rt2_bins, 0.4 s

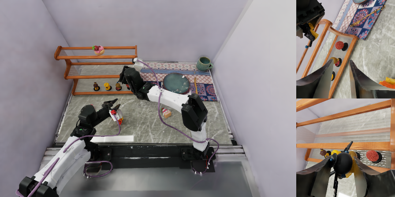R 419 129 240, 90 35 -25, 20 -85 -49, 42. L 252 163 194, 68 -72 -14, -58 -40 -71, 32. Camera -122 8 859, 52 -2 -86, -2 -100 2

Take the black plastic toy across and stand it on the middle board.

0 158 136 136 110 105 96 255 128 128 128 128 127 128 161
